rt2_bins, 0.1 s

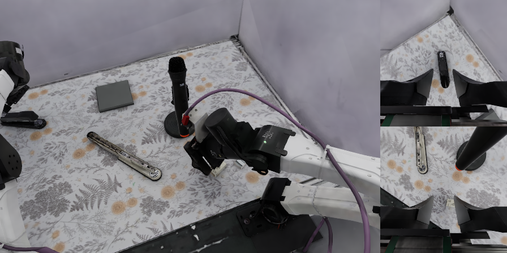R 192 -156 101, 59 42 -69, 58 -82 0, 55. L 580 358 116, 44 67 -60, 83 -55 -1, 56. Camera -124 -19 729, 55 -19 -82, -34 -94 -1

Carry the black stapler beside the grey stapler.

0 128 128 128 128 128 128 99 129 128 126 128 128 128 98
